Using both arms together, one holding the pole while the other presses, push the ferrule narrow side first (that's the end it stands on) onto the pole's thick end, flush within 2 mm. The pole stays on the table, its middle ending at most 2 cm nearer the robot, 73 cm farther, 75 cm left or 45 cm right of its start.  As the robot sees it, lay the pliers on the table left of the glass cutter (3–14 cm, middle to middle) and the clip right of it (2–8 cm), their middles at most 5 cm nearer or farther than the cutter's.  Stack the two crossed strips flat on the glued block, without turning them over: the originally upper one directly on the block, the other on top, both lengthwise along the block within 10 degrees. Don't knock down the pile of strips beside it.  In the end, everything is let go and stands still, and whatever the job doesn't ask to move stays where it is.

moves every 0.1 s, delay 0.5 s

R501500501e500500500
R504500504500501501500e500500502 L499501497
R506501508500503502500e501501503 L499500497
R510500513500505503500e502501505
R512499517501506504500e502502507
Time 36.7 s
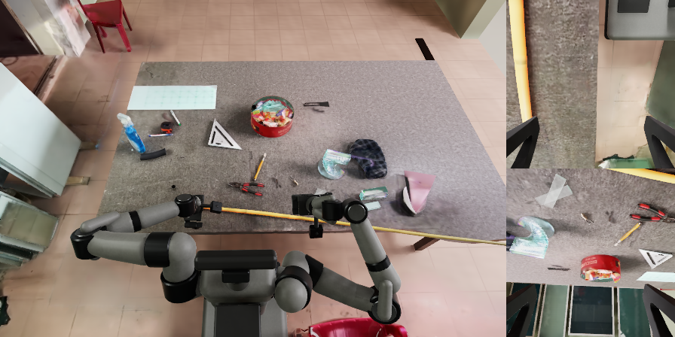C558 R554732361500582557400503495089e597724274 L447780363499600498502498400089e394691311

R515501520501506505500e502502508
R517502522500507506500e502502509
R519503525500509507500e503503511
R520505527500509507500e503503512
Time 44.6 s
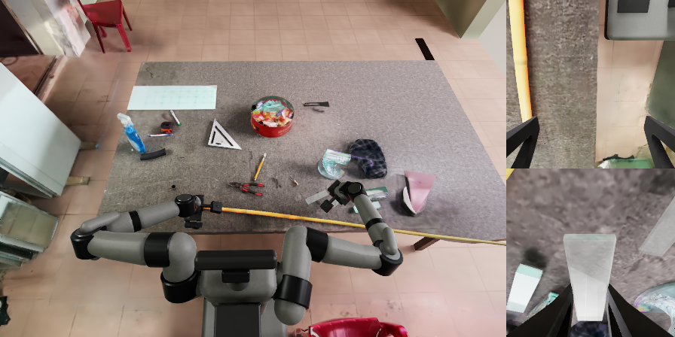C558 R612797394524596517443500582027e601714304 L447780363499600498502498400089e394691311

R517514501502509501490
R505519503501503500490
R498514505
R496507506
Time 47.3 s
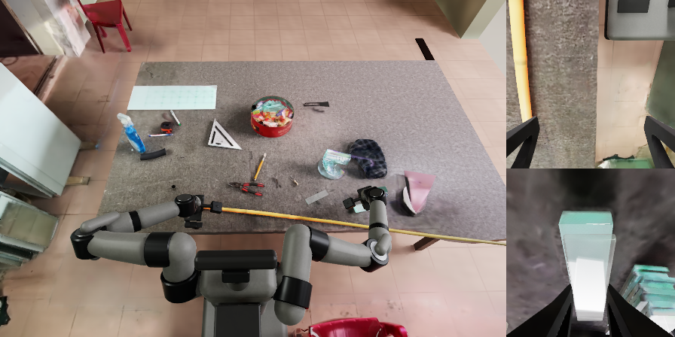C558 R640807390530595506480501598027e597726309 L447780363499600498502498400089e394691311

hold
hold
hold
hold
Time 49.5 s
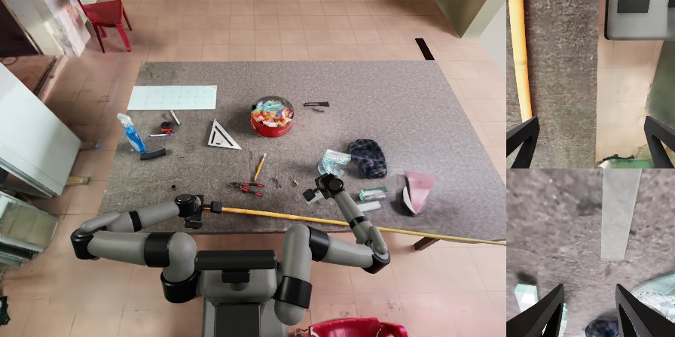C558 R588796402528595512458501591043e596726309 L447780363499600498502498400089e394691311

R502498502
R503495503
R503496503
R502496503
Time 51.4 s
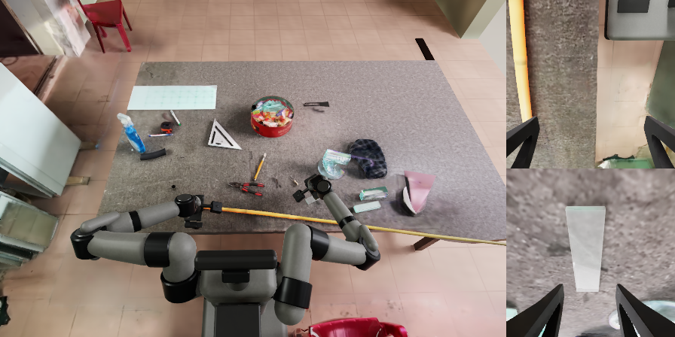C558 R584804404528595513456501590043e593731312 L447780363499600498502498400089e394691311

R496509498
R495507497
R495505497
R495504497
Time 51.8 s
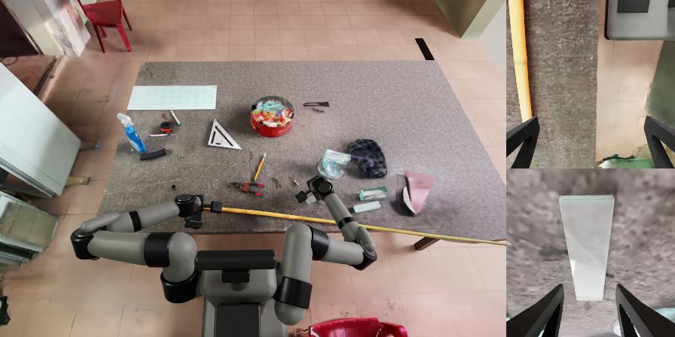C558 R586808405528595514457500590043e591733313 L447780363499600498502498400089e394691311

R495504497
R495505497
R496504498
R497502499
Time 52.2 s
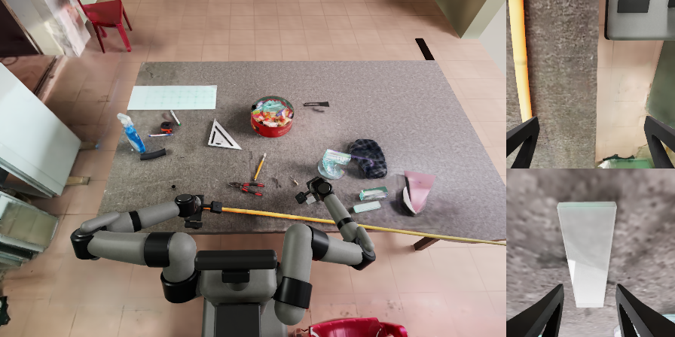C558 R586810405528595514457500590043e591734313 L447780363499600498502498400089e394691311

hold
hold
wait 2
R500501500
R500503500
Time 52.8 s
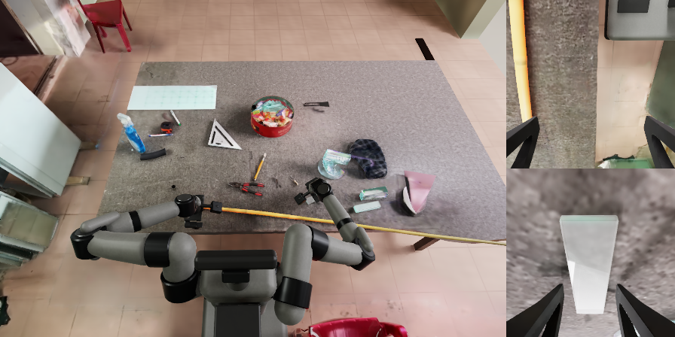C558 R585811405528595513456500590043e591735313 L447780363499600498502498400089e394691311

R499502501500501500460
R499502500500501501460
R500501500500500500471
R501501500499500500472
R501501500499501500472
R500501499500501500472
R500491499
R501482498
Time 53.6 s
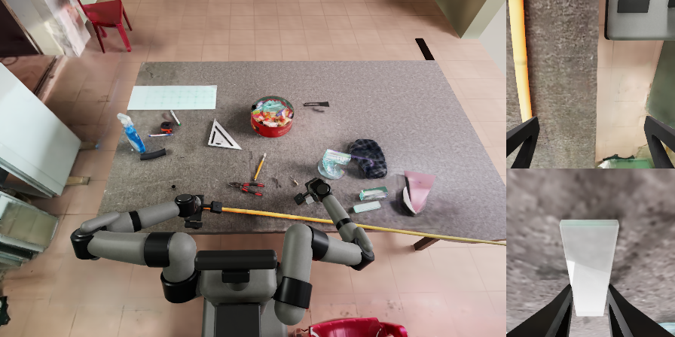C558 R584811405528595513456500590028e590735313 L447780363499600498502498400089e394691311

R510466498
R521453499501503499490
R548460495501506498490
R566477489501508498490
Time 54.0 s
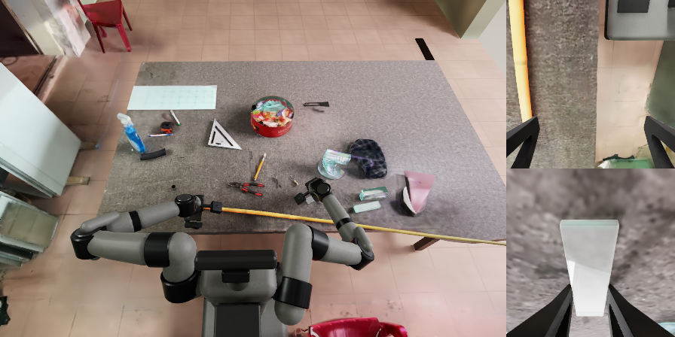C558 R584811405527595513456500590028e591733313 L447780363499600498502498400089e394691311

R574490483500509498490
R572496479499509499490
R568493482500508499490
R569490484500508499490
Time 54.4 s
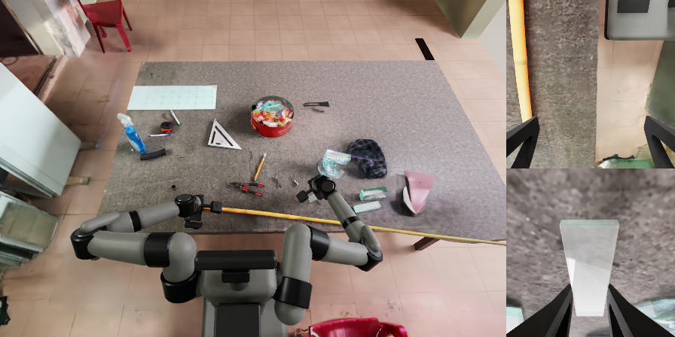C558 R590798403526596512458500591028e596726310 L447780363499600498502498400089e394691311

R562491487500508499490
R554494489501507500490
R534504497502504500490
R519515501502502500490
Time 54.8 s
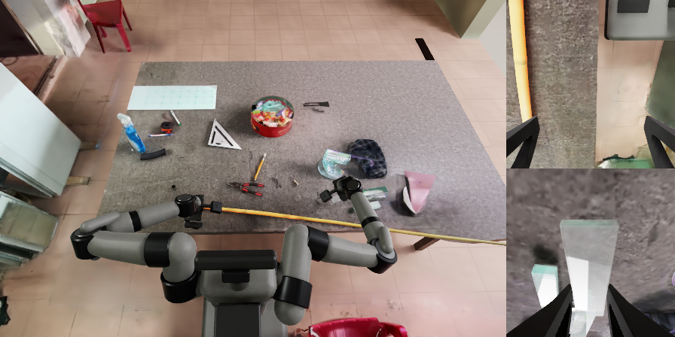C558 R618796396529595508470501595028e600718307 L447780363499600498502498400089e394691311

R503523503
R497522505
R499512506
R500505506
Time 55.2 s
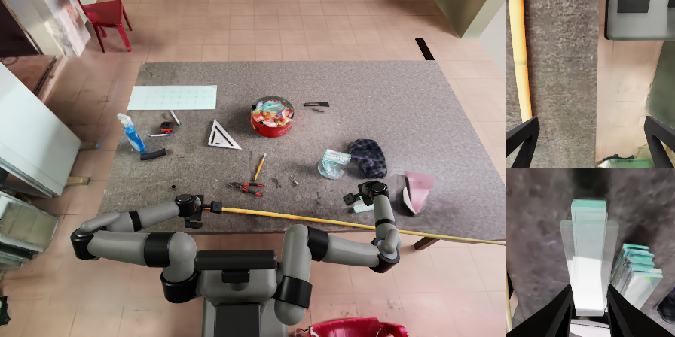C558 R642796389531595504480503598028e600718307 L447780363499600498502498400089e394691311

R500501506
R500500504
R499500503501500500514
R500499503501500500510
